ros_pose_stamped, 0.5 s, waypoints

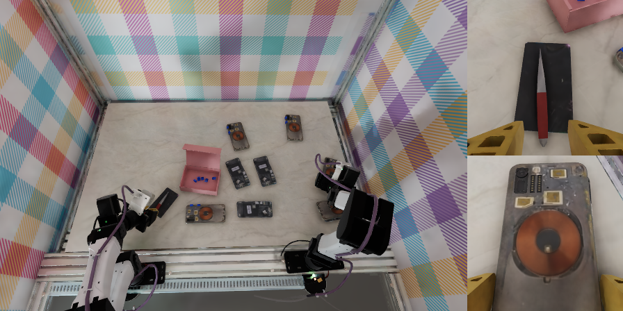R 295 -448 26, 64 -24 -73, -37 -93 -2, 72. L 211 263 63, 58 -39 -72, -55 -83 1, 31. Camera -123 7 965, 51 -6 -86, -8 -100 2
right_pose: {position: {x: 0.2951, y: -0.4481, z: 0.0258}, orientation: {x: 0.912, y: -0.181, z: 0.363, w: 0.062}}
right_gripper: {position: 0.0724}
left_pose: {position: {x: 0.2109, y: 0.2635, z: 0.0631}, orientation: {x: 0.888, y: -0.265, z: 0.359, w: 0.113}}
left_gripper: {position: 0.0311}

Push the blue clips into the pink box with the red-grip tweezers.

right_pose: {position: {x: 0.2953, y: -0.4501, z: 0.0265}, orientation: {x: 0.911, y: -0.184, z: 0.364, w: 0.065}}
right_gripper: {position: 0.0586}
left_gripper: {position: 0.0319}
